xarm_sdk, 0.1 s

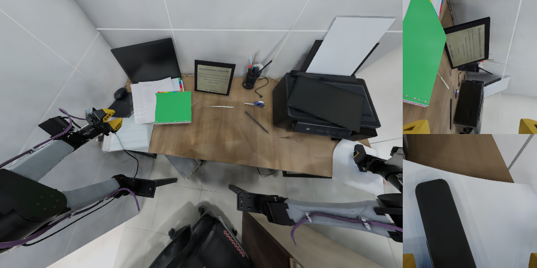R 256 -806 49, 68 -35 -65, -31 -93 17, 65. L 306 390 190, 80 -58 -17, 16 -7 98, 50. Camera 102 -59 628, 33 9 -94, 11 -99 -6
right.set_servo_cartesian([256.2, -806.4, 48.9, 165.1, -47.8, -7.5])
right.set_gripper_position(591)
left.set_servo_cartesian([306.5, 389.7, 189.6, 99.9, 1.8, 54.4])
left.set_gripper_position(456)

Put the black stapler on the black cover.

right.set_servo_cartesian([263.1, -804.9, 35.2, 163.3, -48.1, -5.5])
right.set_gripper_position(592)
left.set_servo_cartesian([306.4, 389.7, 189.7, 99.9, 1.8, 54.4])
left.set_gripper_position(452)
